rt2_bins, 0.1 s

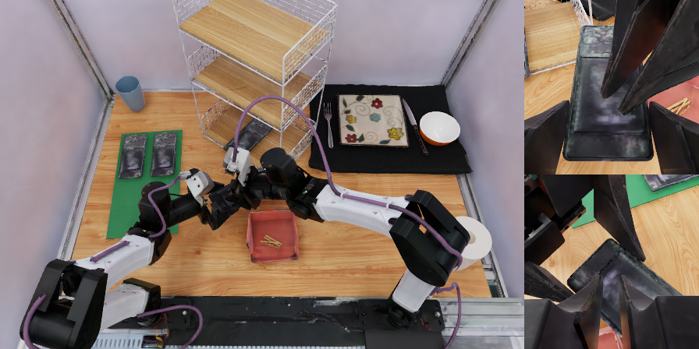R 259 108 159, 24 89 -40, 96 -28 -3, 16. L 263 117 135, 52 -84 -16, -85 -53 2, 75. Camera -162 5 971, 51 2 -86, 1 -100 -2

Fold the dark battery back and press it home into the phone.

0 128 128 128 128 128 128 209 128 128 128 128 128 128 154
